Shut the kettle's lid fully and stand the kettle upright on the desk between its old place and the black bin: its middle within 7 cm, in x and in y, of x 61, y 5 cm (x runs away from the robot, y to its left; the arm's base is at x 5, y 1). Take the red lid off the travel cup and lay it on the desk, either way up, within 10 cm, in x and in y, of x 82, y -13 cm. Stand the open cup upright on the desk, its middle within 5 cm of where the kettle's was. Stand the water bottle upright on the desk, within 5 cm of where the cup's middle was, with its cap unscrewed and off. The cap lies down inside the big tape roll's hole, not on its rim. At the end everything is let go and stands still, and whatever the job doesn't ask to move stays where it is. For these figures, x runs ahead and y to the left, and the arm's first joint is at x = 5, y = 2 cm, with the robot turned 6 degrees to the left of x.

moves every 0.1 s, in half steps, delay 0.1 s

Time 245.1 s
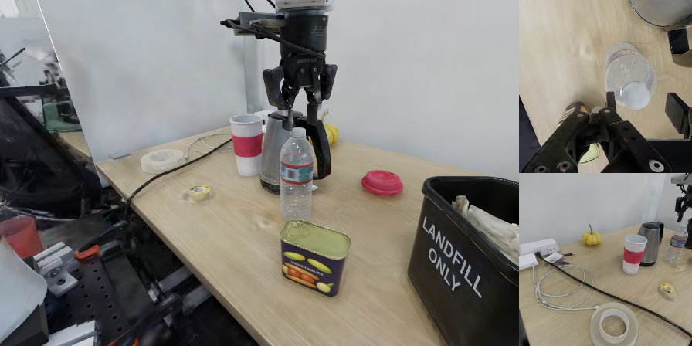C527 R518535362500600500586500552054e425413313

R496516500
R496510500
R498504500
R498502500
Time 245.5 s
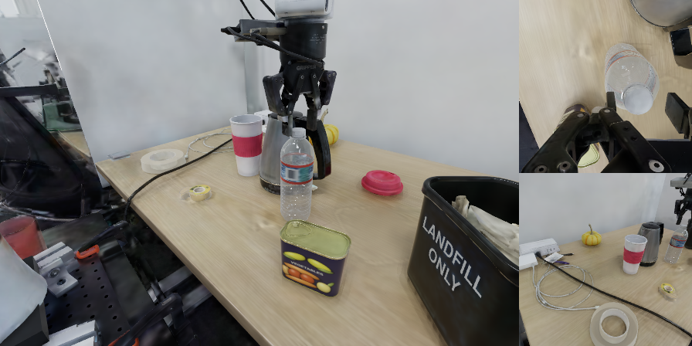C527 R518537362500600500586500552054e426413314

hold
R496500500500500500460
R496500500500500500460
R498500500500500500460
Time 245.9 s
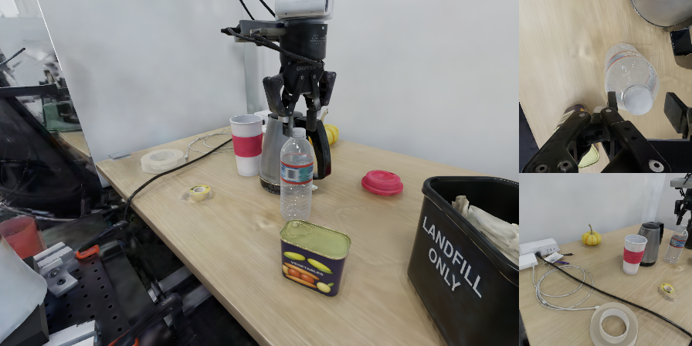C527 R518538362500600500586500552047e426413314

R498500500500500500460
R498498500500500500468
R498498500500500500472
R498498500500500500472
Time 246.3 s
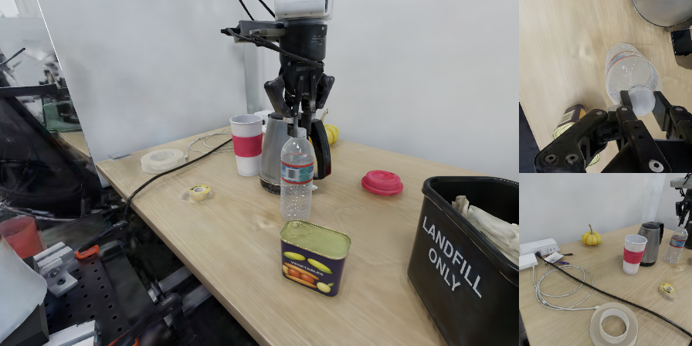C527 R518538362500600500586500552028e426413314

R498498500500500500472
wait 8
R496474502
R492450501
R466434502
R442422502
R444432500
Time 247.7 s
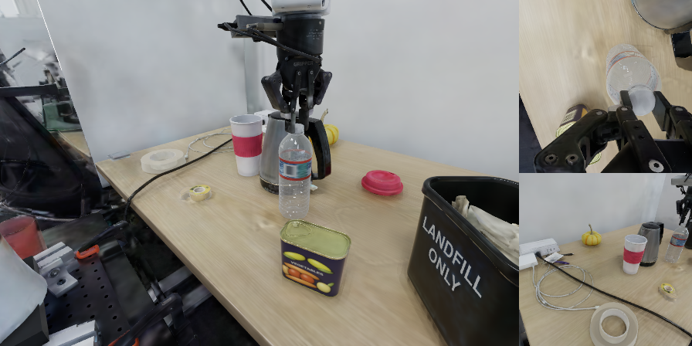C527 R516535363499600500585501553028e423413313

R426450499
R414468496
R410478496
R404482497498506498490
